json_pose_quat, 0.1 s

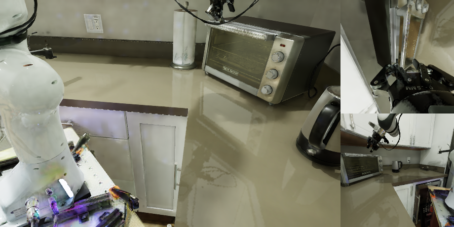R 721 16 325, 69 3 -73, -72 10 -68, 55. Camera -17 -509 437, 55 64 -54, 76 -65 1
{"arm": {"position": [0.721, 0.016, 0.325], "rotation": [0.283, -0.628, 0.684, -0.239], "gripper": 0.055}}

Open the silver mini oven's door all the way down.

{"arm": {"position": [0.734, 0.014, 0.310], "rotation": [0.282, -0.629, 0.684, -0.240]}}
